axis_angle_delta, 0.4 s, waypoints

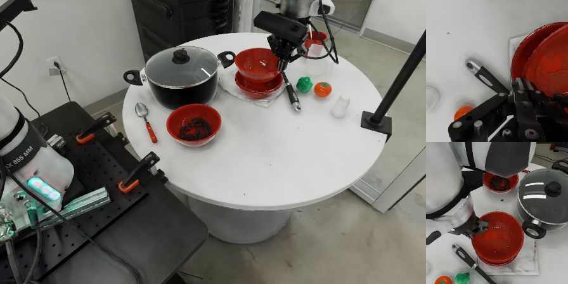R 688 -136 137, -1 6 -100, -1 100 6, 4. Camera 60 -468 576, 46 47 -75, 69 -72 -3

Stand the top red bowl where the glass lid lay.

position: -0.7 -1.2 2.6; rotation: 0.70 -0.18 -0.69 0.4; gripper: 0.0
